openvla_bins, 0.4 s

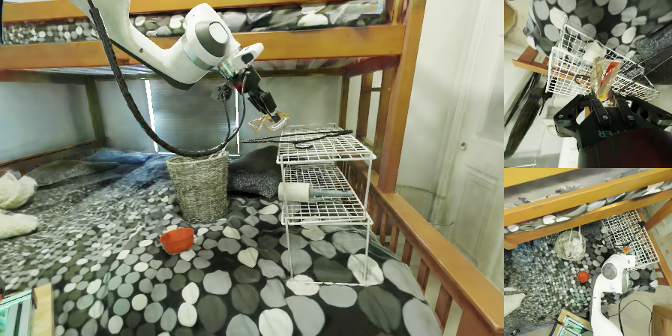R 66 -153 756, 60 70 39, -31 -25 92, 34. Camera 528, -1 -95 -30

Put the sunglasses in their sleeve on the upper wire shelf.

209 128 135 128 128 129 0
